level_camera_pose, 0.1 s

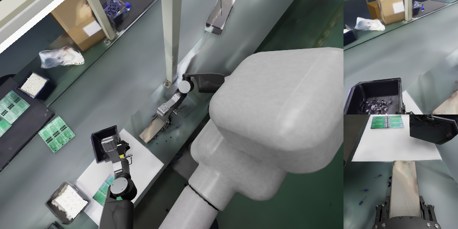R -74 853 161, -55 57 -60, -74 0 67, 62. L -253 773 68, -33 63 71, 94 11 34, 2. Camera 873, 0 97 25, 100 0 0
R482713290445557440426500567062 L437693267467563571594511534002

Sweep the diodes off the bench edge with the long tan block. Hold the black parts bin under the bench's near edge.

R485714288447557438424500565021 L442694259473564572596511527000
